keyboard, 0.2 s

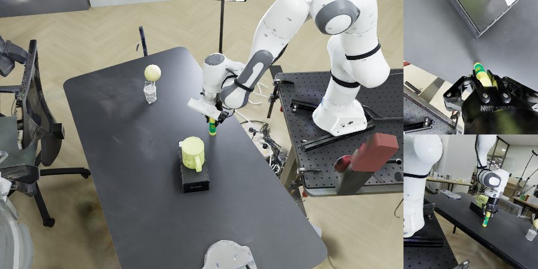R 47 1128 947, 0 100 0, -84 0 54, 35. Camera 1206, 0 79 61, 100 0 0

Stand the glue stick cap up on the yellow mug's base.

> x34
